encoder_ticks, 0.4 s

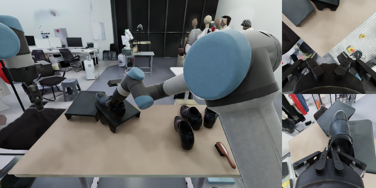R joints -149 -54 88 -157 -69 -11, 558 185 163, 25 57 -78, 77 -60 -20, 8. L joints -203 -116 116 -90 -91 18, 331 410 311, -1 0 -100, -67 -75 1, 85. Camera -120 2 583, 90 0 -45, 0 -100 0
353,1436,3047,263,1267,1924,8,-267,727,3369,1028,1018,2258,85

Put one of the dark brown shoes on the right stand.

352,1445,3062,238,1267,1923,22,-267,727,3369,1028,1018,2258,85
